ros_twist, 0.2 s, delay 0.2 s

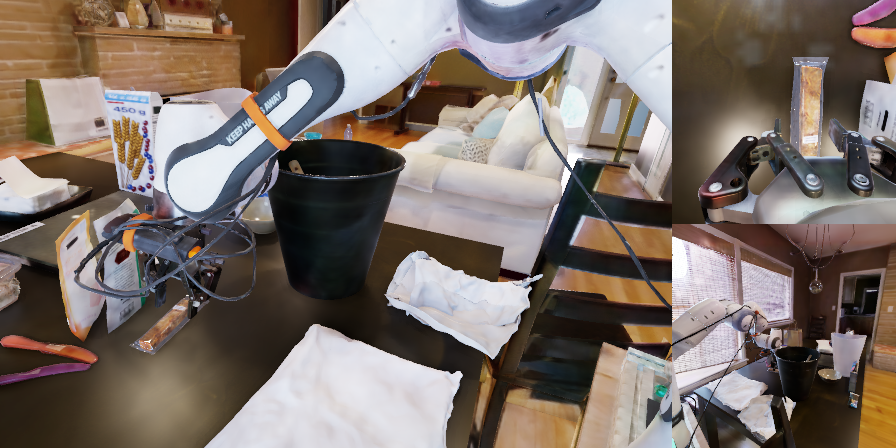R 712 178 44, 9 13 -99, 92 36 13, 60. Camera 156 492 471, 53 -74 -41, -80 -60 4

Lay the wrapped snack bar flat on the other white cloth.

twist: {linear: {x: 0.001, y: 0.000, z: -0.007}, angular: {x: 0.00, y: 0.00, z: 0.00}}
gripper: {position: 0.059}
